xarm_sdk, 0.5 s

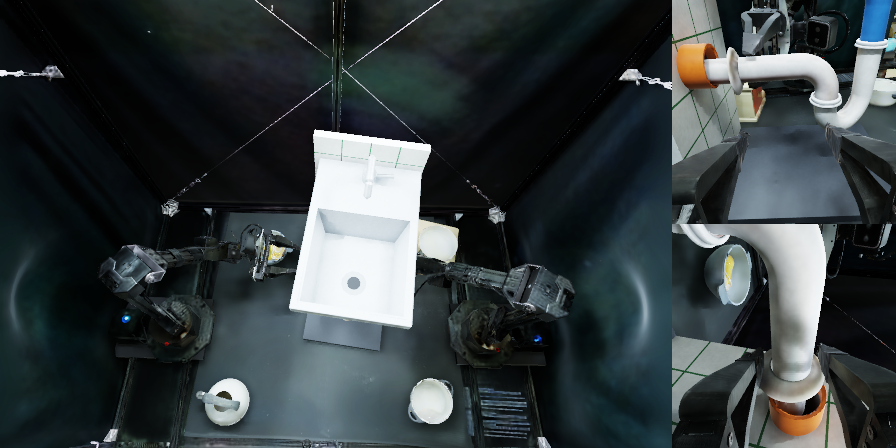R 194 -26 217, 24 94 -26, 2 26 96, 41. L 168 106 196, -10 -100 0, -100 10 0, 60. Camera -219 2 1236, 44 -1 -90, 2 -100 2
right.set_servo_cartesian([193.7, -25.5, 217.1, 105.1, 2.7, 166.4])
right.set_gripper_position(587)
left.set_servo_cartesian([168.2, 106.0, 195.9, 33.9, -89.8, 50.4])
left.set_gripper_position(850)

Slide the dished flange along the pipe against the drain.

right.set_servo_cartesian([224.3, -25.5, 216.8, 104.5, 3.1, 164.8])
right.set_gripper_position(594)
left.set_servo_cartesian([167.5, 106.3, 196.2, 20.8, -89.7, 63.3])
